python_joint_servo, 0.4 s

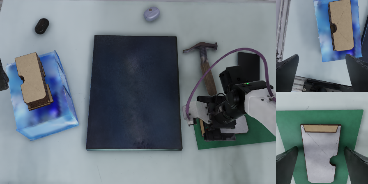R joints 11 95 51 -46 -20 -85, 254 -233 20, -4 33 -94, 99 11 -1, 83. L joints 10 69 85 -66 -2 -2, 267 359 292, 63 14 -76, 22 -98 0, 84. Camera -4 2 880, 39 1 -92, 2 -100 0
right.servo_j([0.193, 1.653, 0.896, -0.800, -0.341, -1.488])
right.gripper.move(0.083)
left.servo_j([0.173, 1.204, 1.489, -1.158, -0.036, -0.028])
left.gripper.move(0.084)

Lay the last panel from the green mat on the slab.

right.servo_j([0.191, 1.624, 0.917, -0.840, -0.341, -1.489])
right.gripper.move(0.050)
left.servo_j([0.172, 1.200, 1.490, -1.161, -0.040, -0.030])
